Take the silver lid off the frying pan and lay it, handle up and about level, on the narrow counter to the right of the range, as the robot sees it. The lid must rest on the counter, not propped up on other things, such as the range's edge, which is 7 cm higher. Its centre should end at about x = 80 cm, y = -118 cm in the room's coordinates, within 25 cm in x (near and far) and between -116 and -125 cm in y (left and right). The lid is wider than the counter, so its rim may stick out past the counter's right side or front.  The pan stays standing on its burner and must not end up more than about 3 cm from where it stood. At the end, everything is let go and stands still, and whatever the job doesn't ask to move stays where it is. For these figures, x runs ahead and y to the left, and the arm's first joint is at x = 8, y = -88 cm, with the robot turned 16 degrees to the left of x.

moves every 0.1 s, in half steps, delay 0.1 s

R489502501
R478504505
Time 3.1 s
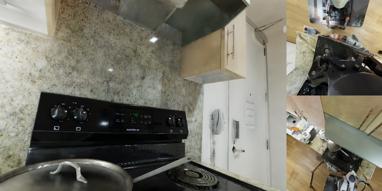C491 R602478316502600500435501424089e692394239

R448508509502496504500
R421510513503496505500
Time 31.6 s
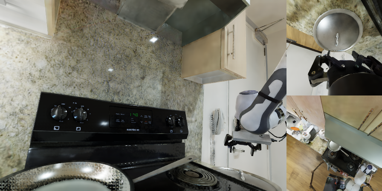C491 R634536442521586547409500541089e630426312

hold
hold
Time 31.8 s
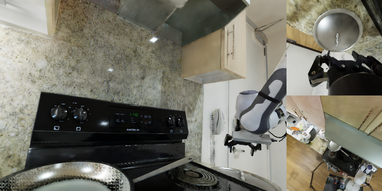C491 R634536442521586547409500541089e630426312

done
